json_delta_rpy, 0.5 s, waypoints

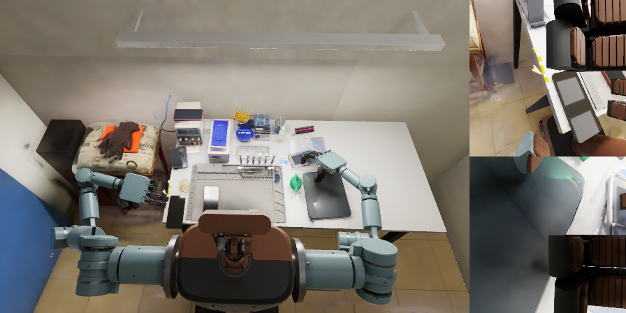R 537 -372 31, -29 20 -94, -95 -16 26, 113, tips -77 -53 120, -107 -176 112, -89 -198 103, -14 -81 61, 5 -92 53. L 324 378 130, 27 5 -96, 17 -99 0, 88, tips -76 64 114, -92 161 114, -70 177 111, -12 82 61, 8 92 53. Camera -177 -11 1271, 54 2 -84, 3 -100 -1

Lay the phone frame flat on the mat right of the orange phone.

{"right": {"position": {"x": 0.4, "y": 2.6, "z": 25.5}, "rotation": {"roll": -0.2, "pitch": 0.2, "yaw": 0.3}, "thumb": {"thumb_x": 0.3, "thumb_y": -0.1, "thumb_z": -0.1}, "index": {"index_x": 0.3, "index_y": 0.5, "index_z": 0.2}, "middle": {"middle_x": 1.2, "middle_y": 2.0, "middle_z": 1.3}, "ring": {"ring_x": 0.0, "ring_y": -0.1, "ring_z": 0.2}, "little": {"little_x": 0.0, "little_y": -0.1, "little_z": 0.2}}, "left": {"position": {"x": 0.0, "y": 0.0, "z": -0.2}, "grip": 0.62, "thumb": {"thumb_x": 0.5, "thumb_y": 0.2, "thumb_z": -0.2}, "index": {"index_x": 0.2, "index_y": -0.5, "index_z": 0.1}, "middle": {"middle_x": 0.3, "middle_y": -0.7, "middle_z": 0.2}, "ring": {"ring_x": 0.0, "ring_y": 0.0, "ring_z": 0.1}, "little": {"little_x": 0.0, "little_y": 0.1, "little_z": 0.2}}}
